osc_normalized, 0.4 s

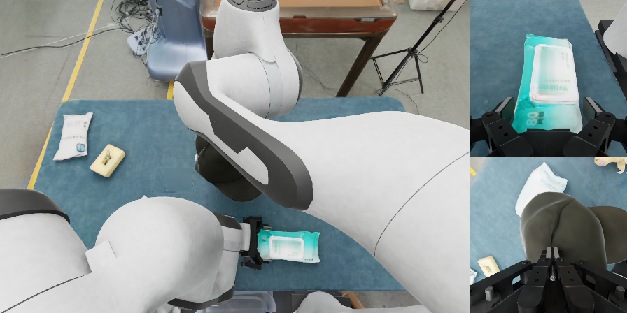R 451 45 319, -1 17 -98, -65 -75 -13, 1. L 196 -95 46, -1 -74 -67, -100 2 0, 85. Camera 130 -7 862, 40 3 -92, 4 -100 -1

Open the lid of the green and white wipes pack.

[0.000, 0.000, 0.000, 0.000, 0.000, 0.000, 1.00, -0.036, -0.178, 0.130, 0.060, 0.000, -0.013, -1.00]
